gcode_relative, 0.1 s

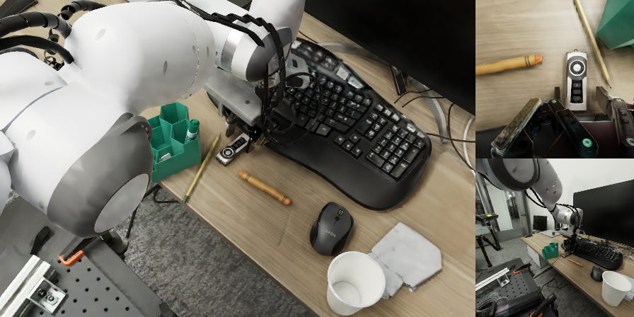R 662 109 21, -29 -1 -96, -2 100 0, 53. Camera 257 -294 873, 37 37 -85, 71 -70 0

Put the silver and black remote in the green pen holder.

G91 G1 X0.3 Y0.1 Z0.5 A0.0 B0.0 C0.0 S52.7
